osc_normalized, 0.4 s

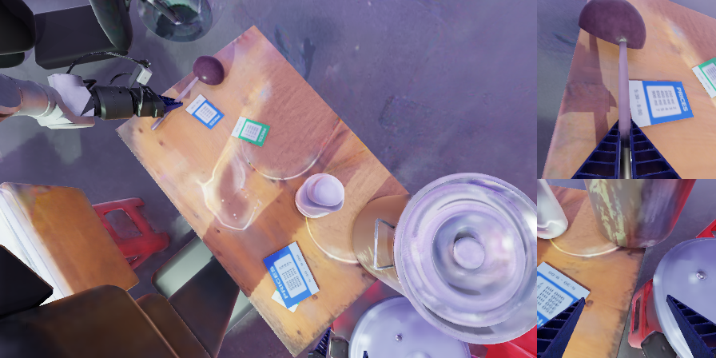R 238 -312 121, 77 23 -60, 29 -96 1, 103. L 319 531 26, 75 -19 -63, 1 -95 30, 12. Camera 306 74 761, 9 9 -99, 75 -66 1

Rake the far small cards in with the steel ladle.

[0.000, 0.000, 0.000, 0.000, 0.000, 0.000, -1.00, 0.033, 0.081, -0.025, -0.001, -0.047, -0.048, 0.48]
